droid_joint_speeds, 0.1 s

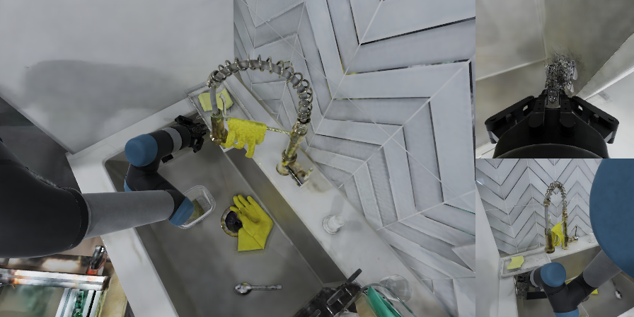R joints -180 -33 97 -203 -85 -151, 783 157 -34, 76 9 -64, 25 87 42, 20. Camera 487 -257 727, 35 28 -89, 64 -77 0

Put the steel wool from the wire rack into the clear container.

[0.00, 0.02, -0.01, -0.01, 0.00, -0.02, 0.79]
